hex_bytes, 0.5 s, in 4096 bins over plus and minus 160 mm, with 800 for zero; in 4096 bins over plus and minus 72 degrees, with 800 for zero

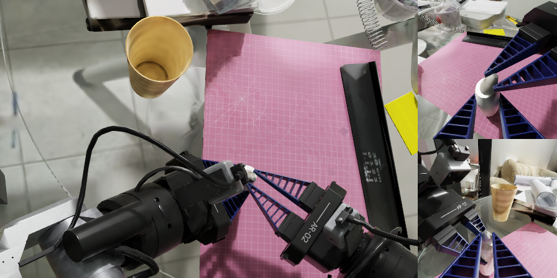R 248 802 133, -80 13 59, 59 -6 81, 18. L 241 850 141, 82 41 40, 44 -1 -90, 34. Camera 915, 22 95 22, 97 -22 0

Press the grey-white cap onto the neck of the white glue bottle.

82A7FF7EB800800800FFF819803803800800800FFF
